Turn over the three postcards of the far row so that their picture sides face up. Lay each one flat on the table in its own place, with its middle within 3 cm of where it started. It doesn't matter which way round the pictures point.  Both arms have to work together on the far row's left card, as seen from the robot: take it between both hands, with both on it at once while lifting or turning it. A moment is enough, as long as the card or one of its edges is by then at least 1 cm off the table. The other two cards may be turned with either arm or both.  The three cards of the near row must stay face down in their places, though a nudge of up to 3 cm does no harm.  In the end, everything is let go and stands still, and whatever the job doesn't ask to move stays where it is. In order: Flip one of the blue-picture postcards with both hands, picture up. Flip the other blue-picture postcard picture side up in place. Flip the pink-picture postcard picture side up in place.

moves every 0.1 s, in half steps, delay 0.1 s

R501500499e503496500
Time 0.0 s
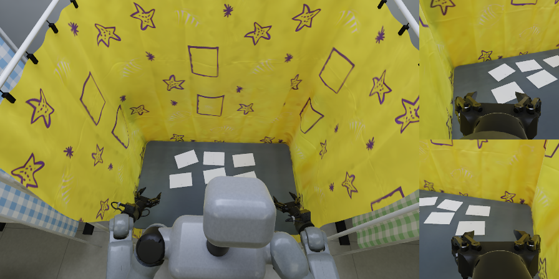C559 R598809353484558579598498522090e605740203 L429809361525559577595500469089e423767217

R507502495498498496500e507486501
R514504491497498492500e517470502
R518504486495496488500e526454504
R517506481493492483500e534438510
R517506481493488481500e542426516
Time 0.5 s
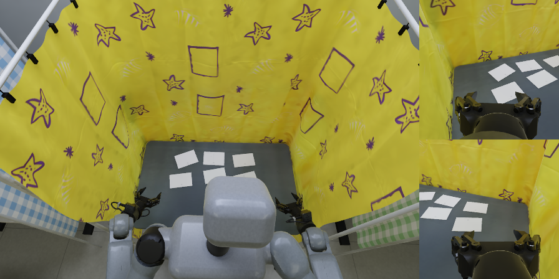C559 R602810351487561578597490524090e609732205 L429809361525559577595500469089e423767217

R515506481492486479500e548418524
R508506483492484479500e553410534
R495506485493480481500e558406547
R482510487492476482500e561404561
R468514487492474485500e562408575
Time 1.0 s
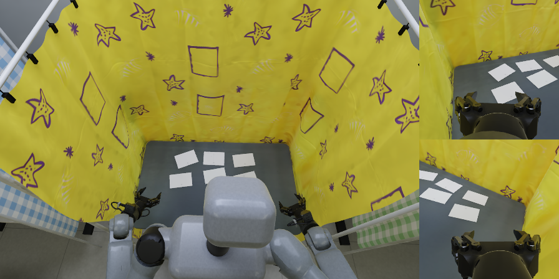C559 R605810348488566574590476536090e620714213 L429809361525559577595500469089e423767217

R449516491494470489500e563416589
R430520488494468495500e563426600
R413524486494468500500e561440612
R396526481493470507500e558458617
R380526475495472514500e554476622
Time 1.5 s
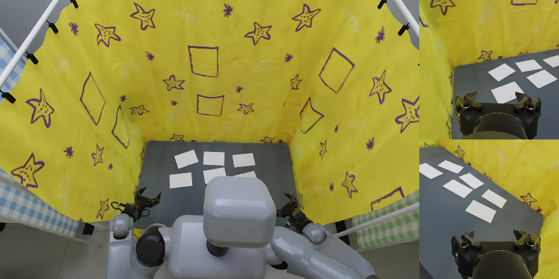C559 R588813347473569567576472559090e636696238 L429809361525559577595500469089e423767217

R370524468494474522500e550496621
R363522457493478526500e546516617
R362514456494482530500e541534610
R360508449492488536500e535550599
R367498447491494540500e528564585
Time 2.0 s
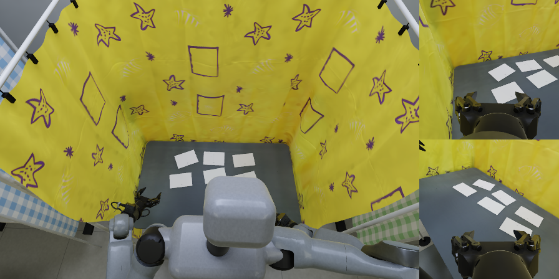C559 R560816341450562560570487571090e646698262 L429809361525559577595500469089e423767217

R374490448491500540500e522574568
R388484450489504539500e517580553
R399476454488510540500e512582535
R416474462486514539500e507582519
R430474470485518535500e502578507
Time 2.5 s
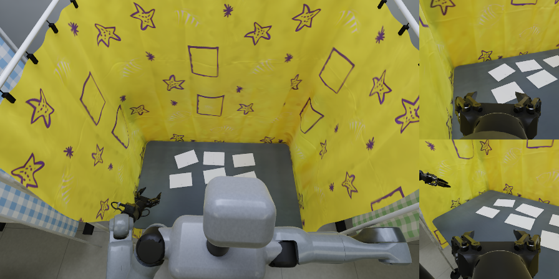C559 R533811331434546560572516567090e650715276 L429809361525559577595500469089e423767217

R448476477485520532500e498572496
R458476481486520530500e496566486
R471482484486522525500e495558479
R480486487487520520500e494550473
R485488489488518519500e493540475
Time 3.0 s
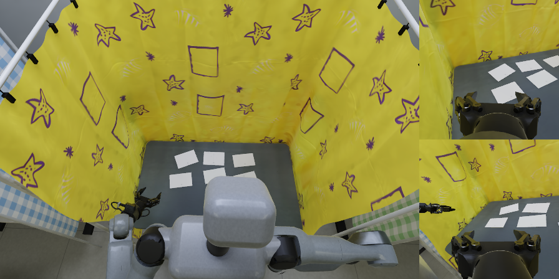C559 R522805327436536568576543549090e650732274 L429809361525559577595500469089e423767217

R493492493491516513500e493530478
R495496493492512509500e496522483
R497496497495506506500e498512490
Re498504496
hold
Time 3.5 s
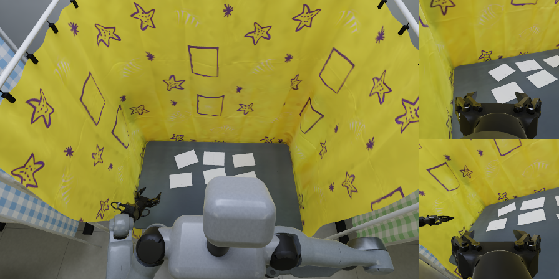C559 R522805326439535571576550540090e649737271 L429809361525559577595500469089e423767217

hold
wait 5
R499508504501500499500e498510496
R495536517505496494500e494532492
R491576540509492487500e485562489
R488606576513492480500e473592491
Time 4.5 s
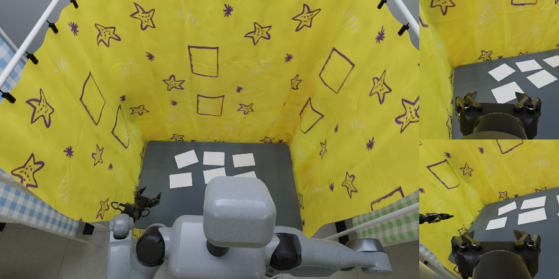C559 R520812329438537570577546544090e646745270 L429809361525559577595500469089e423767217

R483624614514494478500e460616502
R478630655512496478500e444634520
R472626693507496480500e429640546
R462602724502498486500e413638572
R450572740497502492500e399628597
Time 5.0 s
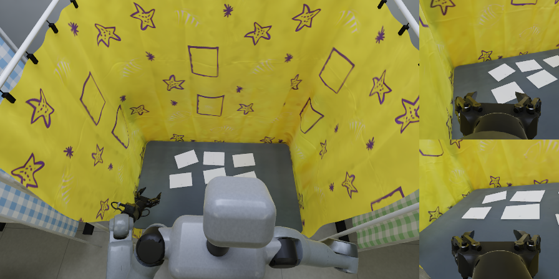C559 R515844359441546567581530550090e635769275 L429809361525559577595500469089e423767217

R433532741494502500500e388610618
R414496724490498508500e382584631
R403466700486496512500e384558632
R397442665485496516500e390534625
R402430627487494518500e403514607
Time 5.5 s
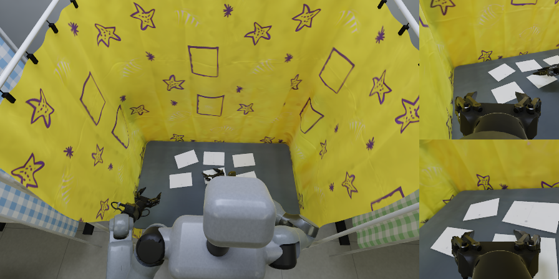C559 R497851409438553558579538548090e610791301 L429809361525559577595500469089e423767217

R418436588491494513500e426502582
R450456555495496509500e454498550
R477480522e480498522
R498498509
R503502503
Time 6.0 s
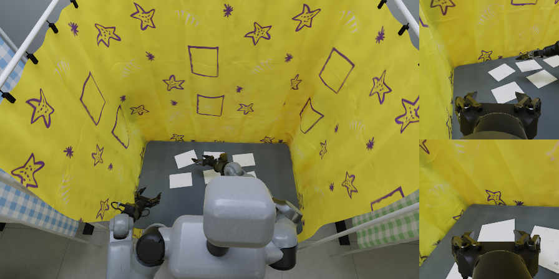C559 R483841424432551552573548548090e596793316 L429809361525559577595500469089e423767217

hold
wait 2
R501502501501500499470 L513520504501498499500
R501502501501500499470 L529538507
R500502500500500500479 L542552511501498493500e502508504
R501500501500500500494e511488512 L543556518502498491500e496510510
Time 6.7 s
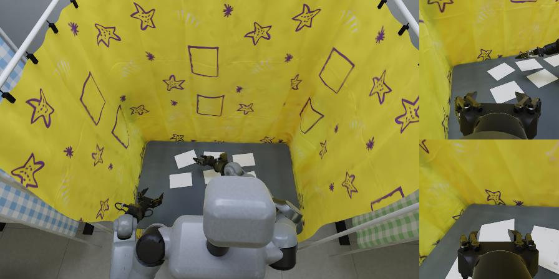C559 R484841424432551552573548549064e597792317 L433814362524558578595500470089e425769217

Re514486515 L543560515501498493500
R503502503 L544556523503496494500
L543554530502496491500
L543552530502496491500e499532528
L537550536503496494500e495532533
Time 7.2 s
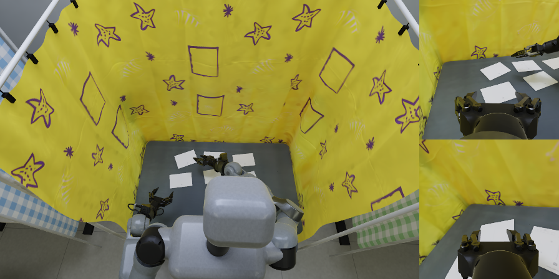C559 R484841425432551552573548549061e598791318 L443828368525554580596495473089e427775222

Re512486514 L540548542501498493500
Re514484515 L536544546504496493500
R504500501 L532542551504494493500
L531542552502494491500e504542549
L527538557502496491500e498538552
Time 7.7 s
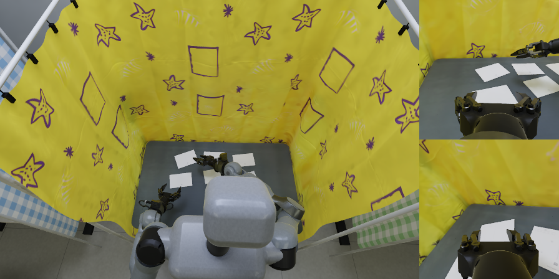C559 R483841425432551552573548549061e599789320 L452839380525550583597490477089e429786231

L524538557503498494500
L522534563503496494500
L522534563503496494500
R494506503e504490514 L516534563e496530564
R492510506e498490517 L513536563e488526567
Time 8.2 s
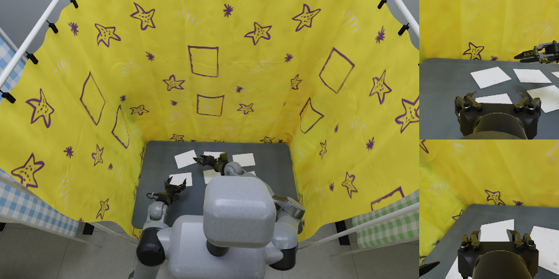C559 R483841425432551552573548549061e599789320 L458847395525547585597485480089e431795246

R492516509 L512534565
R488538513 L510534563
R484556515 L504536558
R489562512 L504534549
R489546509 L503528538e492508544
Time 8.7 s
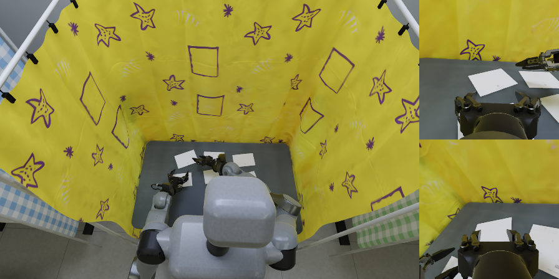C559 R482849428432551553573548549061e596789323 L460855411525546585597485480089e431801261

R490536508 L503522530e489504536
R492532503 L500520524
R496528502 L500518518
R496522502 L499514516
R496514499 L502510510
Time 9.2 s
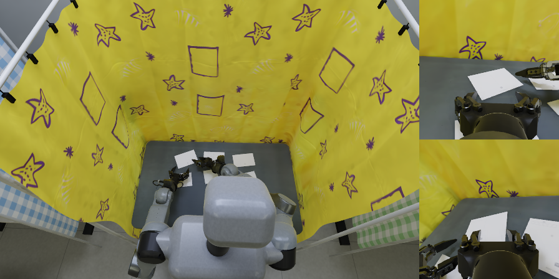C559 R481858430432551553573548548061e591790325 L460860417525547585597485480089e430803269

R496510499 L502510504
R496510499 L501512501
R497510497 L503510500e489498506
R497508497 L503508500e486496506
R497510497 L500508500
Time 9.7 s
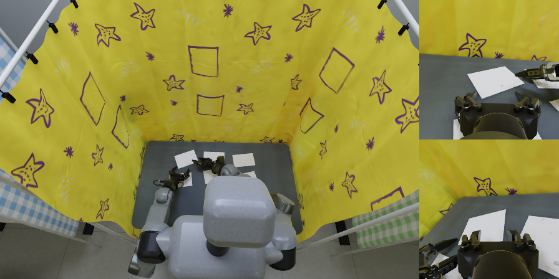C559 R480860430432551553573548548061e590790325 L460862418525547585597485480089e430803270

R497512497 L500510500
R496514496 L499510501
R497510494 L500506503
R498510493 L501506499
R500510492 L501506499
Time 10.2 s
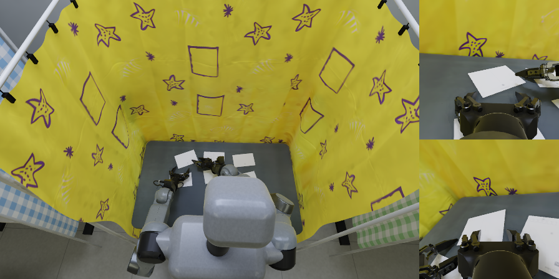C559 R480861431432550553573548549060e589791325 L460863418525546585597485480089e429803271

R500510492 L501504499
R498510493 L503506497
R498510493 L503506497
R501510493 L501504499
R501508493 L501504499
R500508494 L501504499
R500508494 L500504497
R501508496 L500504497
R501508496 L500504497
R501508496 L500504497
R501508496 L500504497
R501508496 L500504497
R501508496 L500504497
R501508496 L500504497
R494504492 L501502499
R485502487
R479502484 L500502500
R477502484
R485502489
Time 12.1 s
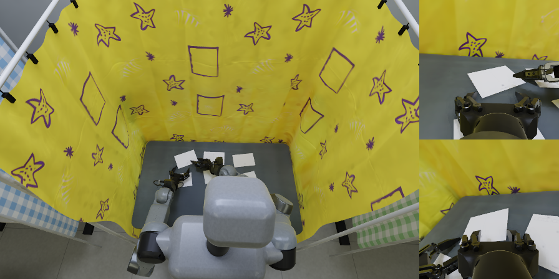C559 R477861429432550553573548549060e588791325 L460863419525546585597485480089e429803271

R491502492
R494500492
R495500493
R494500495
R494498495 Le489496503
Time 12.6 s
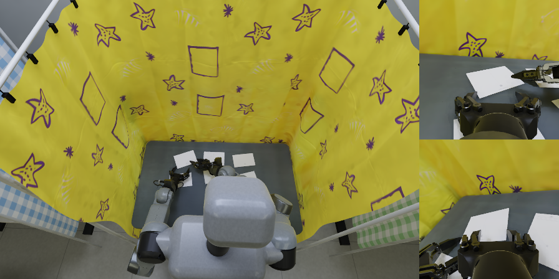C559 R477861429432551553573548548060e588791325 L460863419525546585597485480089e429803271

R494496495 Le488496505
R494494495e506492508
R494488495e509490508
R494484497
R493482499
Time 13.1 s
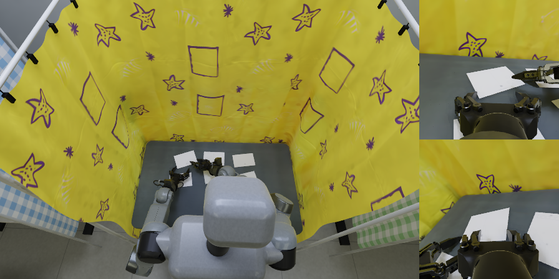C559 R477861428432551553574548548060e589790325 L460863419525546585597485480090e428802272

R490476502
R490472505
R489468506
R489468506
R488470508
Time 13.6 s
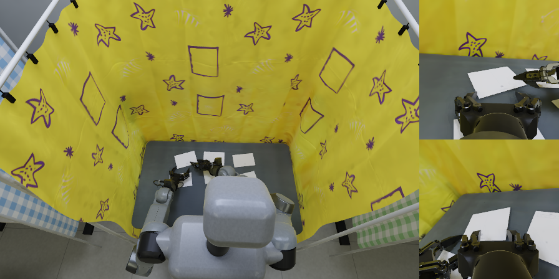C559 R477860427433553552574547548060e590790325 L460863419525546585597485480090e428802272

R488474508
R489476509
R489476509
R490482505
R493488502
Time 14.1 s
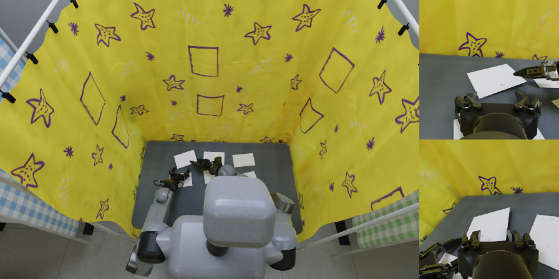C559 R477858428432552553574547548060e590790326 L460863419525546585597485480090e428802272

R494494500
R496496499
R496498499
R496498499
R496498499
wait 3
R504500487496504502500 L503502497500508500500
R509500475489506503500 L503502494500514500500
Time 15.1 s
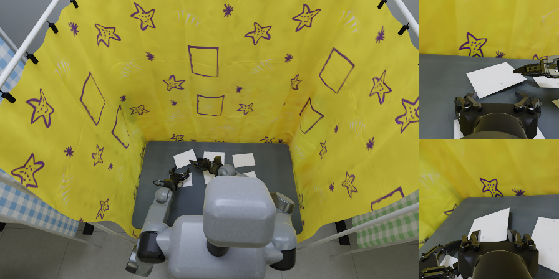C559 R476856428432551553573548548061e590790325 L460863419526546585597485479090e427802272

R510492456490504499500 L502502491497520500500
R511482446496502496500 L505502488499526499500
R501470457508490491500 L507502493500518500500
R493468475518480484500 L506502497500506500500
R491466489523478480500 L511500497
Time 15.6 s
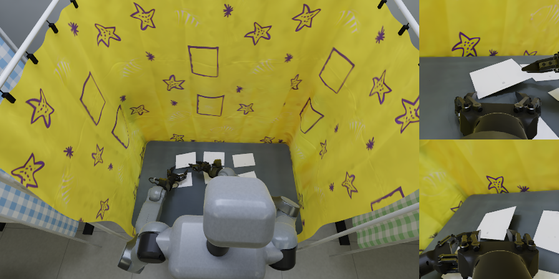C559 R476851419433553551574546549061e595790322 L458863417537547580593486465090e420799275

R488464492525476482500 L511502497
R487470491525474482500 L511502497
R485474492523474480500 L511500497
R484478494523476480500 L511500497
R483478492523476483500 L511502497
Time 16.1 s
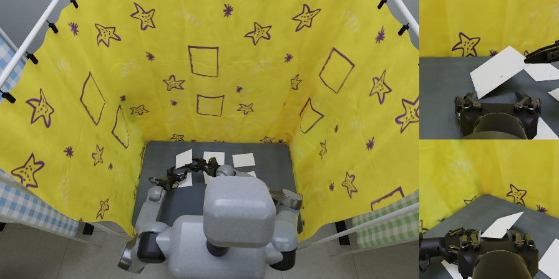C559 R470841416430553547565521573061e598783329 L458863417537546580593486466090e419799275

R480484493523476483500 L511500497
R481488494525476482500 L511500497
R477490495525476482500 L511500497
R474490496525476482500 L511498497
R470492500519484485500 L517498496
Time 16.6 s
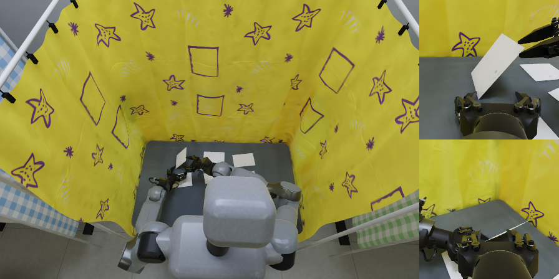C559 R462834414427553543547495588061e597777337 L458863417537546580593486465090e420799275

R472492504514490491500 L521498498
R476496505508496494500 L528498499
R485500511 L531498498
R499506513 L518494498502496504500
R514510515500506497500e500488508 L504492498505490507500
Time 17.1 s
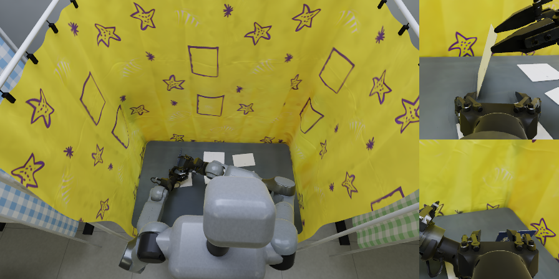C559 R452830411425553540539486591061e591774342 L461864417536547580593486466090e421800274

R521512519500506497500e506486508 L493482499509482511500
R521512519 L485474502512474516500
R521512519 L483464507516472518500
R522512517 L486456509518474516500
R519510515 L492466509512484508500
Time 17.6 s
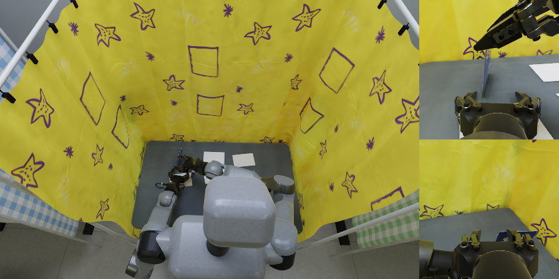C559 R452830412425553541540486591061e591773343 L457862416513545589599502485090e429802268

R515510511 L496468510510486507500
R507508507 L485468514512482511500
R507508504 L495470509512486508500
R506506503 L492472509507488507500e495500506
R504506501e502490507 L491474510507488507500e491500510
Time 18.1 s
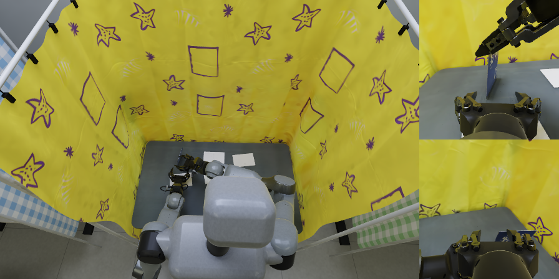C559 R454831413426553542541485590061e591772343 L455859416497540592599510499090e436804265

R504506501e502488507 L495468514510490507500
R504506498 L494470513510488507500
R504506498 L492474512509490505500
R503506497 L498478511506496503500e489500512
R500506497 L496480510e482498511
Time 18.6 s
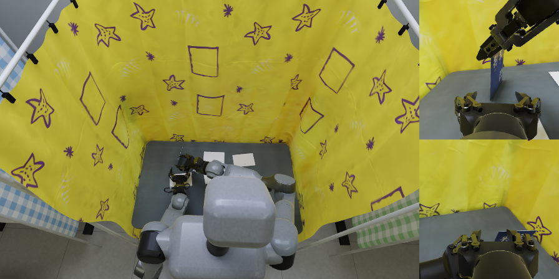C559 R454831414427553542541485590061e592771344 L454857416486536592598516508090e437804266

R500504497 L498480511
R501504496 L498480511
R501504496 L496480510
R500504497 L496480510
R500504497 L498484509
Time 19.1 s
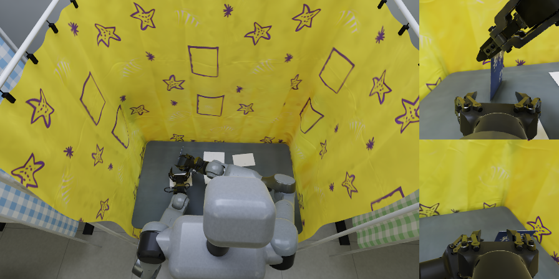C559 R454831414427553542541485590061e592771344 L454856417486535593598517508090e435804267

R501504496 L497490506
R500504497 L497494503
R500504497 L499496501
R500504497
R500504497
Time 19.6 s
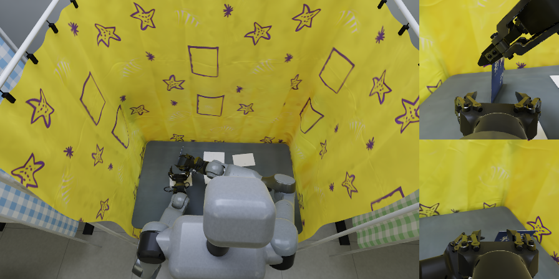C559 R454831414427553542541485590061e592771344 L453855418486534593598516509090e434804268

R500504497
R500504497 L496502507501516501460
R500504497 L495502512500532503460
R500504497 L485506511500536506460
R500504497 L489504512500536506460
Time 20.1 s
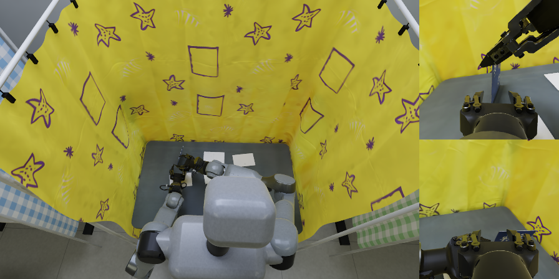C559 R454831414427553542541485590061e592771344 L453854420503533594598517490048e426801269

R500504497 L488508508499528504460
R500504497 L490506508500520503466
R500504497 L497508503499510501482
R500504497 L499506499
R505484494 L504506496
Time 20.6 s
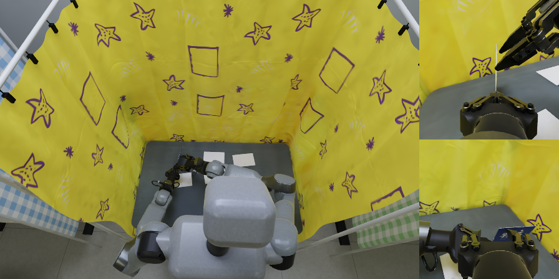C559 R455833414427554542541485590061e592771344 L451854422517533593595520476001e416797272

R512466495501504501500 L504506496
R536462487501510501500 L504506496
R550462475502510504500 L504506496
R550476472500508503500e553488480 L503506497
R552486472500508500500e551484479 L504502496495500493500
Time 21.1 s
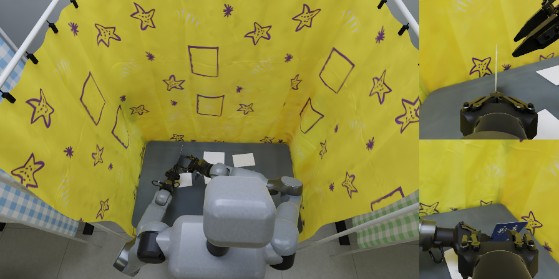C559 R463828410430554546547486587061e600771340 L451854422517533593595520476001e416797272

R556486467501508501500 L507496495494496486500
R551488471501508501500 L506494497494496486500
R547496469 L511486497493492478500
R544494469501504501500 L513478498490490469500
R529496483 L518478500490490467500
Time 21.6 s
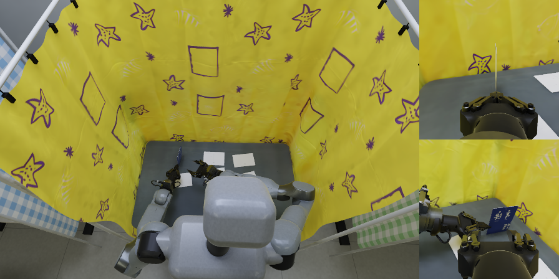C559 R476827403433554551552485584061e611769334 L454854420518537591598503479001e418798271

R507496490e509488502 L513478506491488468500
R496490499e501486511 L516486503490488467500
R494488503 L516488503491488465500
R494488503 L516490506490486467500e545516495
R496490502 L517494505490488467500
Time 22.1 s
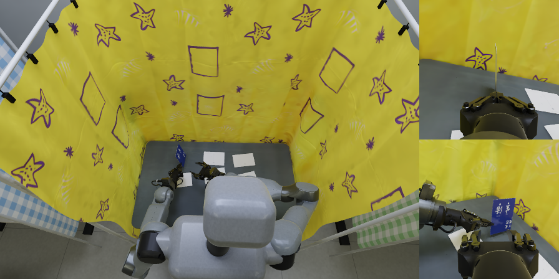C559 R479828401434554552553485584061e614767333 L459851420521541589595471491001e426801269

R496492502 L515490508491488465500
R496494502 L510490509490486467500
R499496501 L512492511488486468500
L515492511490488467500e516506512
Re499488510 L512492514490488467500e505504512
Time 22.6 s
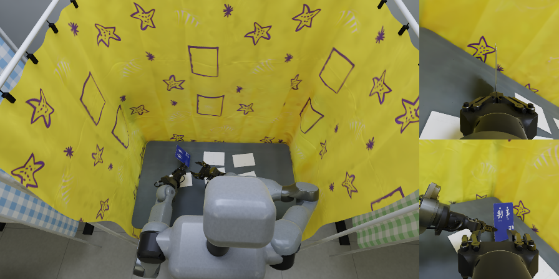C559 R478827401433554552553485584061e614767333 L465851421525543587581442505001e436805270

Re499488510 L510500509488488468500
L513500509490488467500
L509500511490486467500e503502511
L506500511488486468500e489500515
L508502510487490470500
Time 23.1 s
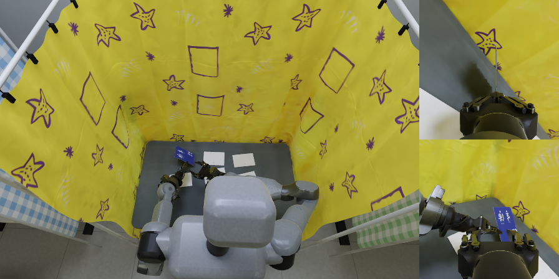C559 R478826401433554552553485584061e614765334 L469850423530543585557421521001e439806272

L509506511488490468500
L503508511490486467500e501502514
L500512508487486467500e488498513
L500516506487490472500
L499508507493494483500
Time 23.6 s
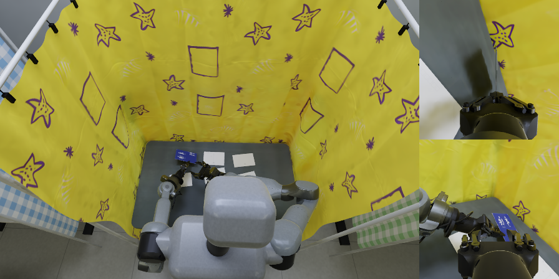C559 R478827401433554552553485584061e614765334 L472852424535543583528410534001e439806275

Re499490507 L496508507495492482500e479496511
Re500490508 L495508509492490476500e472496513
L497512506492494482500
L497510506493494483500
L496510504493492483500
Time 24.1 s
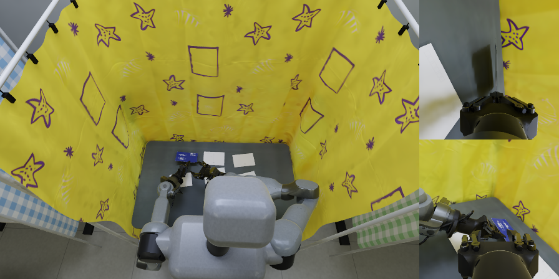C559 R478827401433554552553485584061e614764335 L473854425538542583509409541001e437806277

L493508505495494490500e481496507
L496502504e475494507
L494500503
hold
L497498503
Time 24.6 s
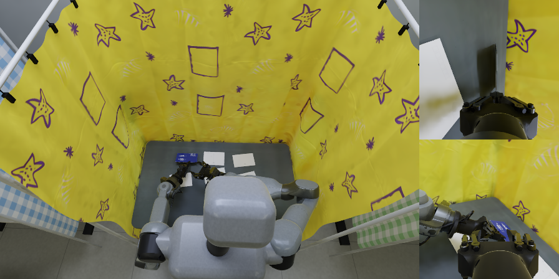C559 R479827401433554552553485584061e614764335 L472856425538542582503410544001e436805278

L497498503
L497498503
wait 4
R497498503499502501500e499504499
R493494507496504504500e495516493
R488490516493506510500e491530483
R489492525491512516500e486546474
R495494536488516519500e483558463
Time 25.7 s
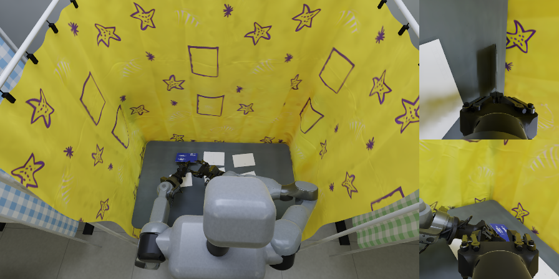C559 R477824404433552553556490582061e613768333 L472855426538542583502410544001e436805278

R501496541483520522500e478566453
R517502550480524525500e476572443
R534514552479526527500e475574432
R557532554477530525500e473572422
R578548551474534525500e472568415
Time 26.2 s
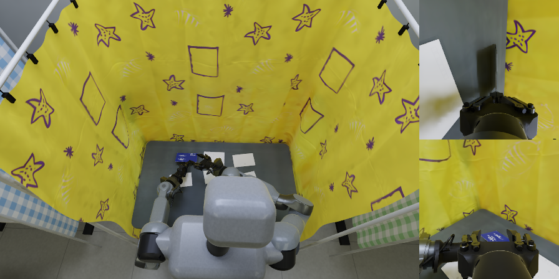C559 R481823416433545559571514569061e608784320 L472855426538541583502410544001e436805278

R596564543473536524500e471562409
R609580531471536523500e473554408
R616590518471534520500e474546409
R619594505474532517500e476538413
R613590494477530514500e479528422
